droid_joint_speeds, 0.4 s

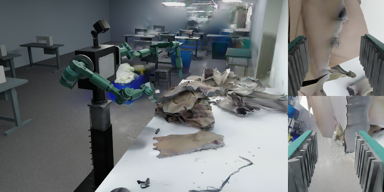R joints -37 99 24 -55 65 31 37, 357 242 292, 9 87 -48, 42 -47 -77, 30. L joints -46 2 37 -97 -97 83 148, 479 618 375, 22 -17 -96, -12 97 -20, 44. Camera 949 -1676 1015, -32 88 -34, 94 34 0

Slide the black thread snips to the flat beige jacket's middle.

[0.02, -0.15, -0.04, -0.27, -0.12, 0.07, 0.24, 0.62, -0.05, 0.05, -0.06, -0.12, -0.01, 0.12, -0.30, 0.45]
